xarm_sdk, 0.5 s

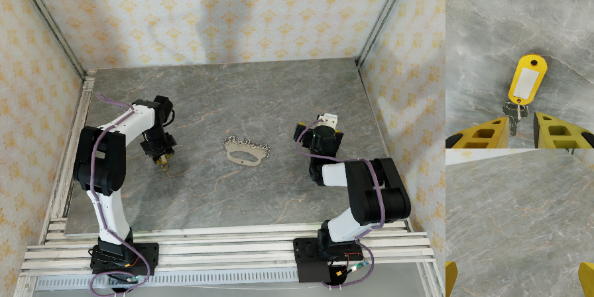R 383 -324 83, 88 -21 -42, -25 -97 -5, 93. L 315 206 35, -11 0 -99, 50 -87 -6, 18. Camera -170 -3 975, 48 0 -88, -3 -100 -2
right.set_servo_cartesian([382.5, -323.9, 82.8, -173.4, -64.9, -20.5])
right.set_gripper_position(850)
left.set_servo_cartesian([314.7, 206.5, 35.3, -176.7, 5.4, 30.1])
left.set_gripper_position(163)

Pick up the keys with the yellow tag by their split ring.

right.set_servo_cartesian([382.5, -323.9, 82.8, -173.4, -64.9, -20.6])
left.set_servo_cartesian([312.9, 207.3, 31.2, -176.5, 5.7, 30.0])
left.set_gripper_position(119)
